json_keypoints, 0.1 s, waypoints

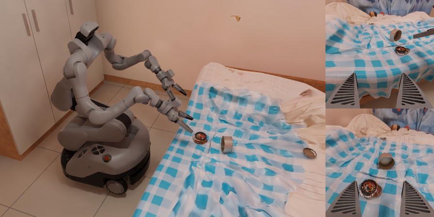R 673 -76 154, 79 17 -58, 21 -98 0, 119. L 526 228 139, 75 -28 -60, -34 -94 0, 119. Base. Camera 935 -1519 1274, -24 79 -56, 96 30 0
{"right": {"points": [578.0, -95.9, 224.6, 658.8, -8.0, 154.2, 687.7, -143.9, 154.7]}, "left": {"points": [436.1, 260.9, 211.8, 501.9, 162.4, 139.5, 549.7, 293.2, 139.0]}, "base": [0.0, 0.0, 0.000]}

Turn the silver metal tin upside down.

{"right": {"points": [578.2, -96.0, 224.8, 659.3, -8.2, 154.5, 687.7, -144.3, 154.6]}, "left": {"points": [436.0, 259.8, 211.1, 502.9, 161.5, 139.6, 549.4, 292.7, 138.4]}, "base": [9.8, 0.8, 0.000]}
